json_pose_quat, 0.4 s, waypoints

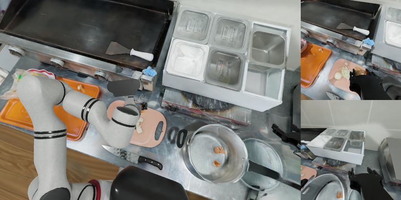R 409 -407 310, 71 22 -67, 29 -96 0, 62. L 346 144 247, 43 13 -89, 37 -93 4, 48. Camera 146 20 901, 34 11 -93, 31 -95 0
{"right": {"position": [0.409, -0.407, 0.310], "rotation": [0.060, -0.904, -0.133, -0.403], "gripper": 0.062}, "left": {"position": [0.346, 0.144, 0.247], "rotation": [0.022, -0.955, -0.188, -0.230], "gripper": 0.048}}

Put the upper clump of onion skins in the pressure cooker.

{"right": {"gripper": 0.063}, "left": {"position": [0.329, -0.015, 0.245], "rotation": [-0.039, -0.976, -0.023, -0.212], "gripper": 0.041}}
